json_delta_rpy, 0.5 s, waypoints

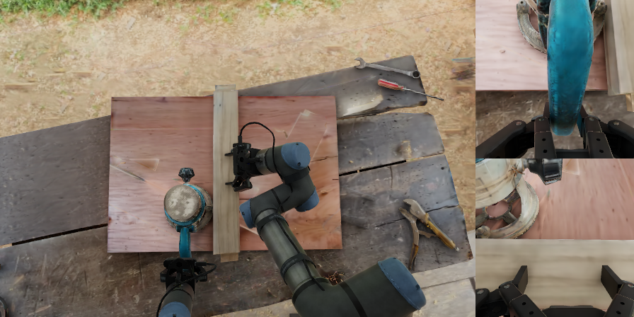R 615 29 60, -2 65 -76, 100 3 0, 88. L 322 147 85, 40 2 -91, 2 -100 -1, 31. Camera 406 -6 1457, 17 0 -98, 1 -100 0

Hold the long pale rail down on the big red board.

{"left": {"position": {"x": 18.2, "y": 1.9, "z": 0.4}, "rotation": {"roll": 0.0, "pitch": 0.0, "yaw": 0.2}, "grip": 0.23}}
